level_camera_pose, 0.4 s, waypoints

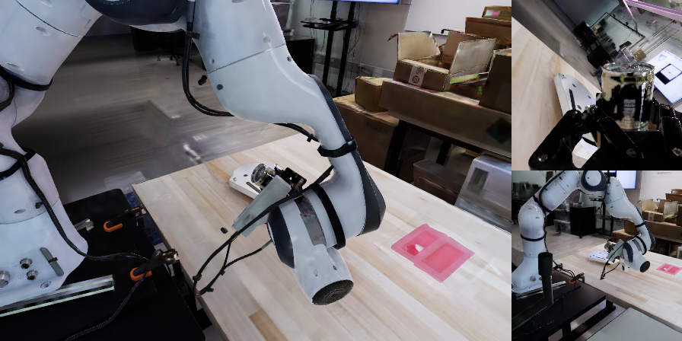R 36 411 639, -24 1 97, 62 -77 16, 54. Camera 560, 0 52 86, 100 0 0
R509603410476501597562423516054

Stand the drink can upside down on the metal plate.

R508604426462509592482402502014
